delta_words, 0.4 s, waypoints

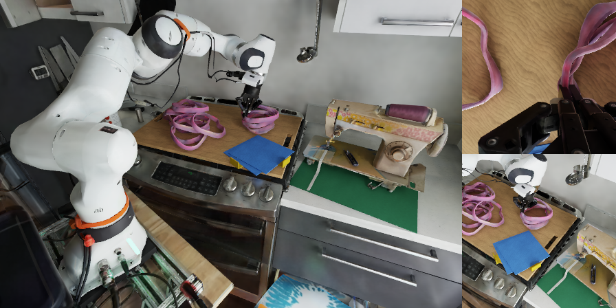R 57 512 1022, -24 97 3, 92 21 33, 5. Camera 646, -1 59 81, 100 2 0

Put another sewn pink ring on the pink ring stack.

R right 1 up 12 near 1 tipaway 1 open 23
